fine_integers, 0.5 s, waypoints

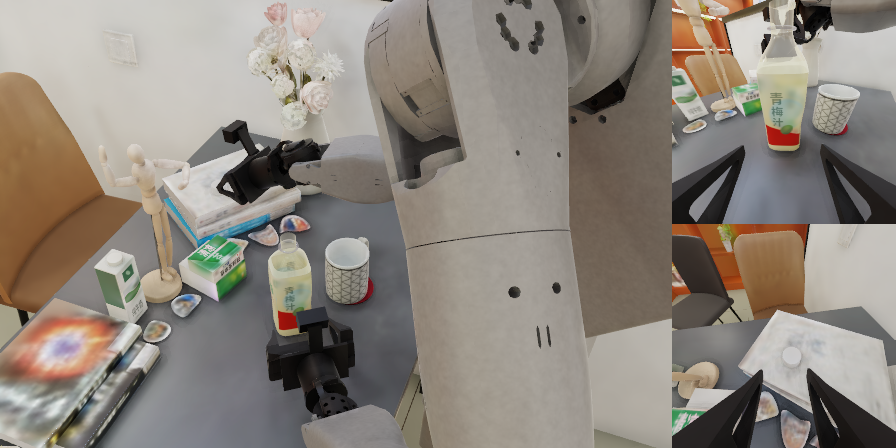R 624 34 134, 82 22 -53, 25 -97 0, 52. L 283 149 79, 87 -46 -18, -47 -88 -1, 88. Camera -267 593 906, 55 -52 -65, -68 -73 0
62421,3382,13391,-26189,-3295,-14560,5159,28318,14905,7884,21327,-5377,17888,8830

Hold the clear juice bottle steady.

done
